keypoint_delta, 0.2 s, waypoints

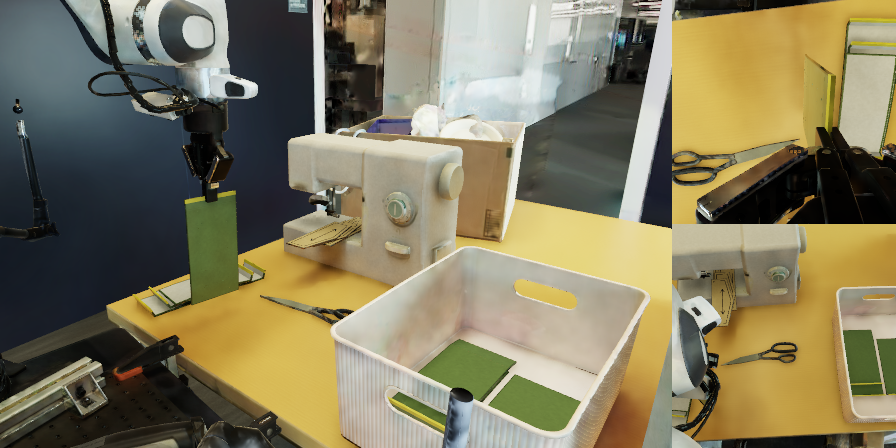R -226 252 869, -3 100 -1, -69 -1 73, 4. Camera 493, 0 33 94, 100 0 0

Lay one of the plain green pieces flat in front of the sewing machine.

R495508511504501506508501498
